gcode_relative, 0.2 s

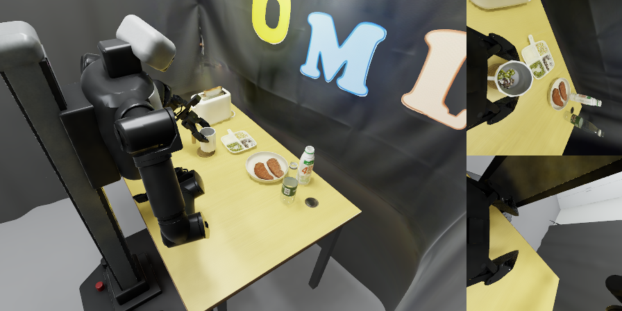R -24 106 47, -62 64 -45, 71 70 0, 92. L 399 209 101, 55 -46 -70, -64 -77 1, 80. Camera -121 -832 962, 41 64 -65, 85 -53 0

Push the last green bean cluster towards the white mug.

T1 G91 G1 X0.0 Y0.0 Z0.0 A0.0 B0.0 C0.0 S92.4
T2 G91 G1 X1.4 Y0.7 Z-1.0 A0.5 B0.2 C0.0 S38.5
